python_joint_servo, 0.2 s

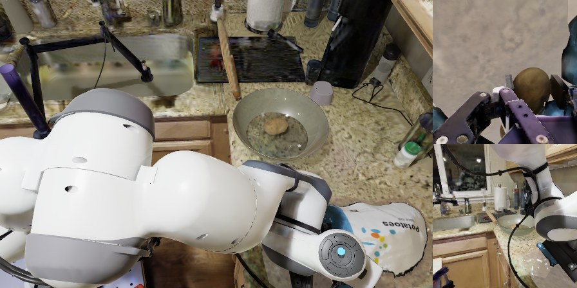R joints -52 31 33 -122 16 162 -28, 607 -180 31, 34 22 -91, 16 95 28, 46. Camera 251 -358 863, 17 57 -80, 96 -29 0
arm.servo_j([-0.914, 0.535, 0.579, -2.136, 0.288, 2.835, -0.491])
arm.gripper.move(0.046)

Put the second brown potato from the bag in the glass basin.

arm.servo_j([-0.924, 0.528, 0.584, -2.141, 0.291, 2.831, -0.497])
arm.gripper.move(0.006)
